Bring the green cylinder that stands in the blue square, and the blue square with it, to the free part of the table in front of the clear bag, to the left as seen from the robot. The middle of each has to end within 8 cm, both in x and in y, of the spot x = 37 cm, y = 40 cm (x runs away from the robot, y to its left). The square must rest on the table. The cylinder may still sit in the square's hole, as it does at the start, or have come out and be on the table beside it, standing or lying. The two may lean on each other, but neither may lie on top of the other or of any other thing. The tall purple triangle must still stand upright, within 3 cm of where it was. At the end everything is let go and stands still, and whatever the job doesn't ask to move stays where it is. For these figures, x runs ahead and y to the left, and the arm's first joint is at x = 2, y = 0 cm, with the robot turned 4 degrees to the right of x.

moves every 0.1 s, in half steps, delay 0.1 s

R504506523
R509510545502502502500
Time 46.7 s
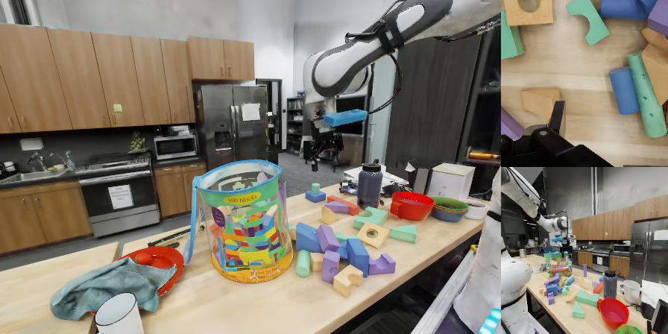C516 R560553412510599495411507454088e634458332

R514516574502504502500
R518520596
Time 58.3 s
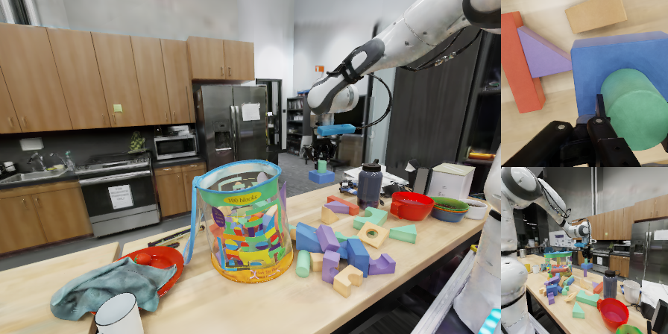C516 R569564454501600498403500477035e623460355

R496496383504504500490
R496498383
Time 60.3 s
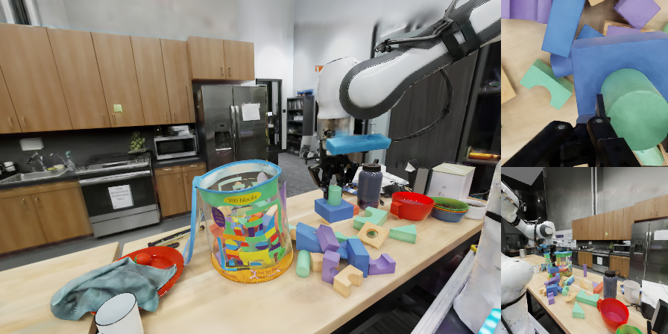C516 R554565382502600501401502485035e647463315

R449520412498504504490
R440522419
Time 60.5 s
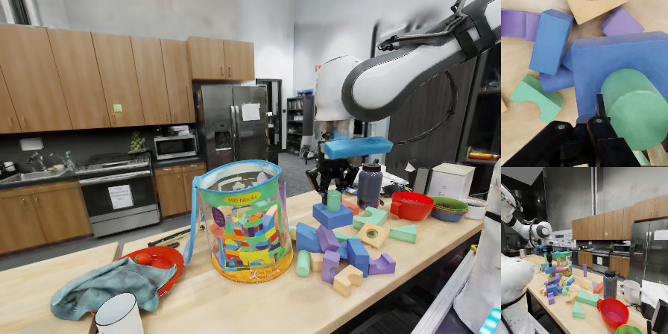C516 R551565375502600501401503485035e647463315

R429526426497502506490
R421526433497502506490
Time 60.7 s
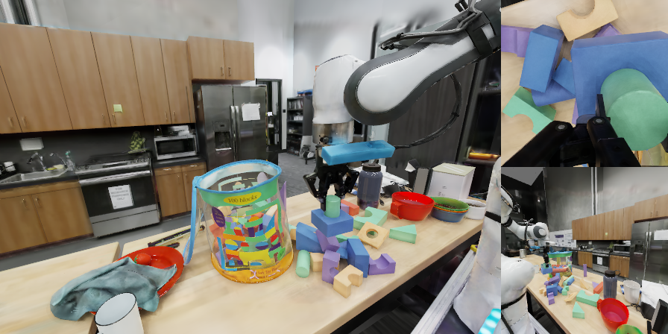C516 R546567369503600502401503485035e646463315

R412530436495502506490
R408532438493502505490
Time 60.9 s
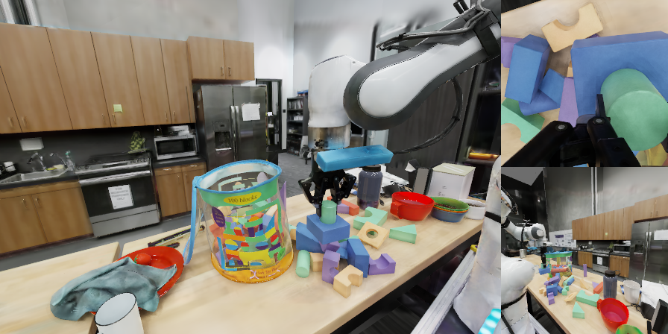C516 R543568365503600503401503485035e644462316

R406534438493502505490
R404538437493502505490
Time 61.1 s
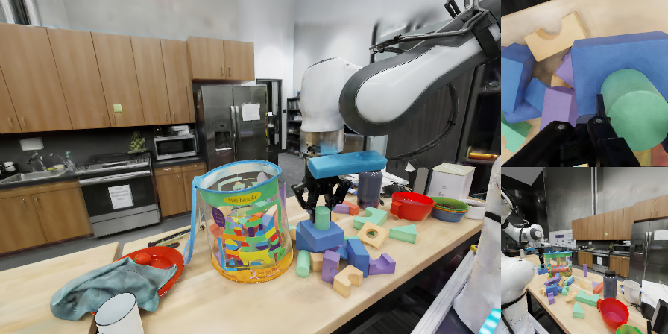C516 R537570361503600503401503485035e640461318

R402540439493502505490
R403540443493502505490
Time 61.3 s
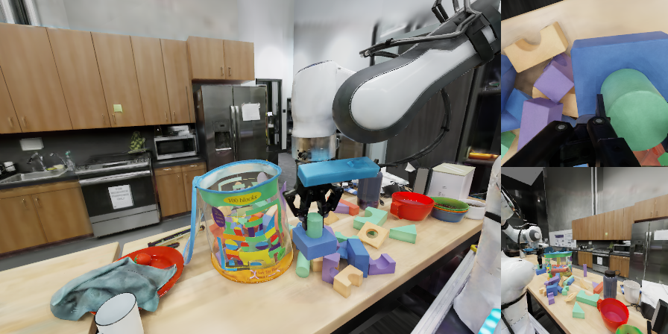C516 R530572355502600502401502486035e634460322

R427530464496502504490
R435528473
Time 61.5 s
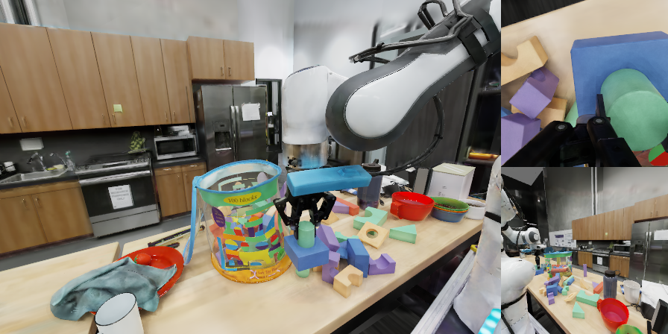C516 R525574351502600501401502486035e630459325

R442526482
R444526482
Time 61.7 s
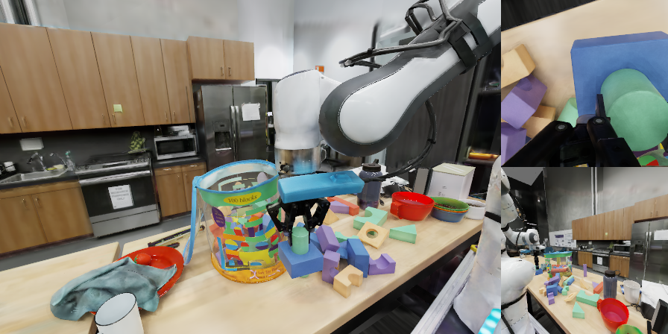C516 R523575350502600501401502486035e627459327

R447526484
R459520490
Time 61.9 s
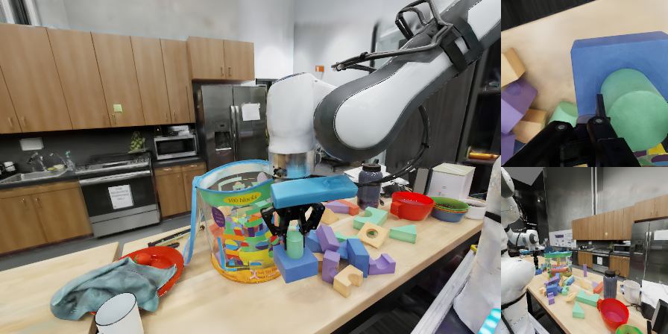C516 R519577348502600501401502486035e623459330

R463518492
R466516494
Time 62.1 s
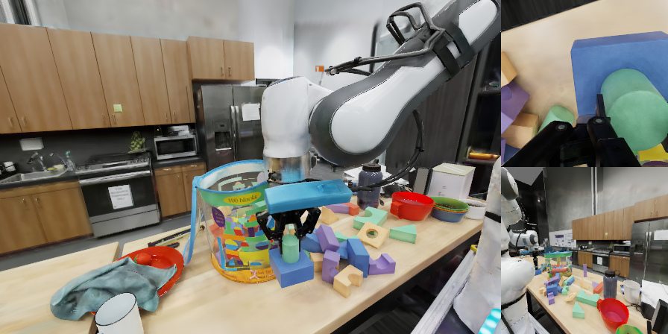C516 R518578348502600501401502486035e622459331

R468514495
R471514493
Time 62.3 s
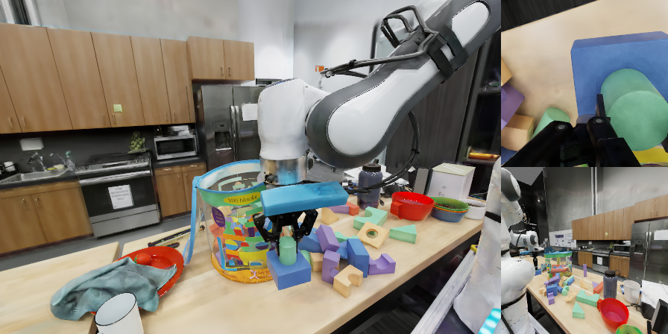C516 R516578347502600501401502486035e620459332

R471514493
R471514493
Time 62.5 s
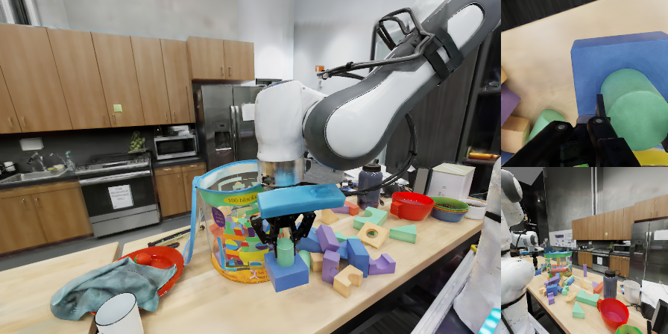C516 R514579346502600501401502486035e619459333

R472512495
R478510498
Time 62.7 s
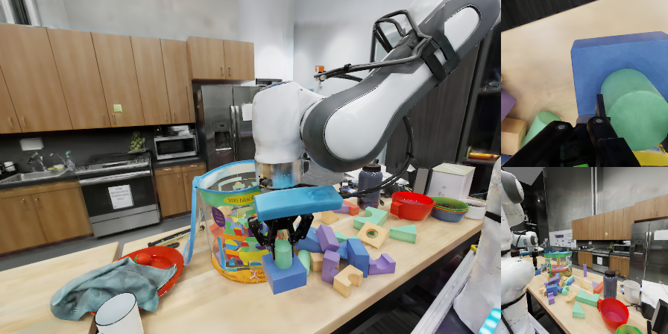C516 R514580346502600501401502486035e618459334

R484508500
R486508501
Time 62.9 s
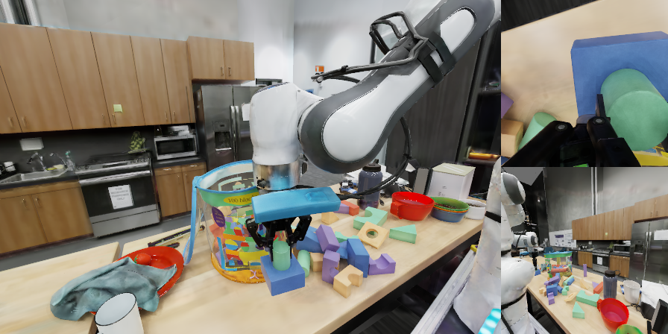C516 R513580345502600500401502486035e617459335

R488506501
R490506501
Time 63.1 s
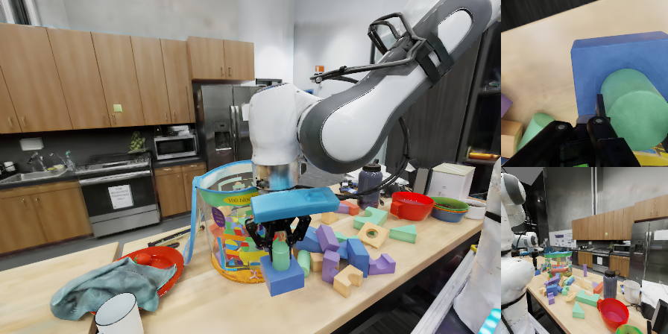C516 R512580345502600500401502486035e617459335

R492504501
R496504502
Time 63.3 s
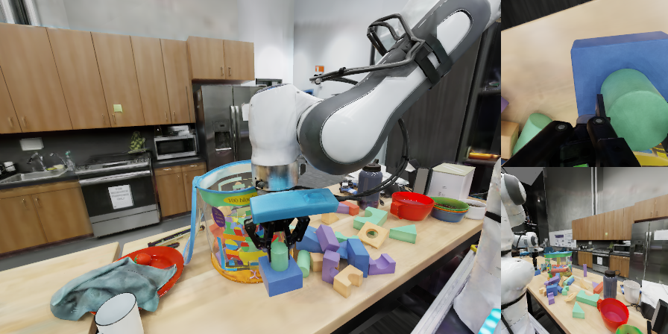C516 R512580345501600500401501486035e616459335

hold
hold
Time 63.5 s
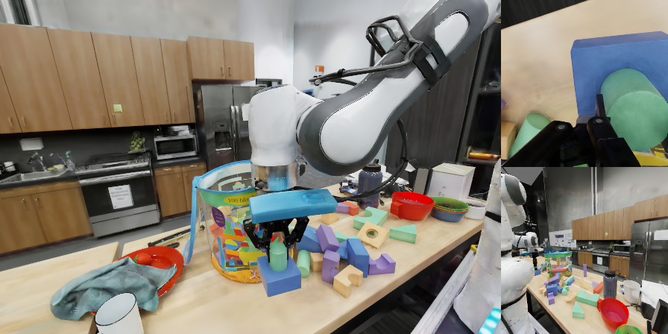C516 R511580346500600500401500487035e616460335

hold
hold
